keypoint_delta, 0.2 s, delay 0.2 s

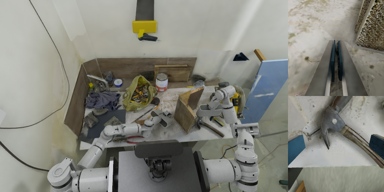R 437 1111 537, 0 100 -2, 100 0 5, 94. L 193 1187 620, 57 64 52, 68 -1 -73, 3. Camera 1203, -1 83 56, 100 2 0

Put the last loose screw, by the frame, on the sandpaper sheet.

L497489497496500504502499497
